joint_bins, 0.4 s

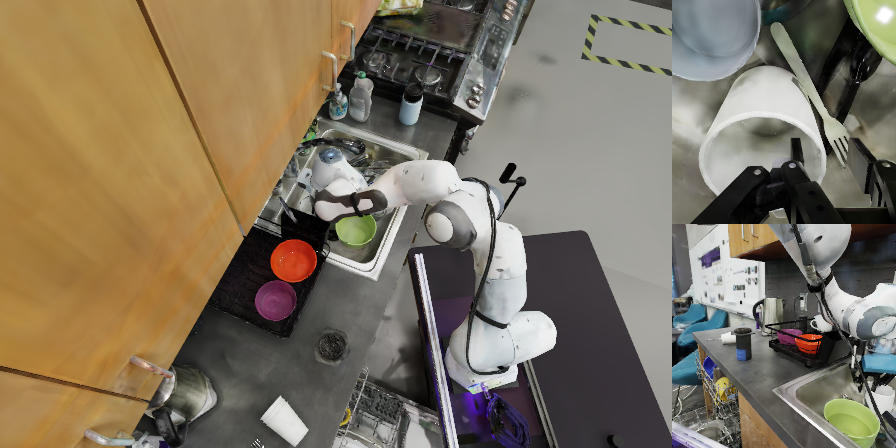R joints -83 44 32 -99 -18 140 -57, 540 421 102, -4 16 -99, -98 -19 1, 38. Camera -182 421 1445, 45 -4 -89, -10 -99 0

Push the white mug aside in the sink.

128 129 128 129 129 127 128 0
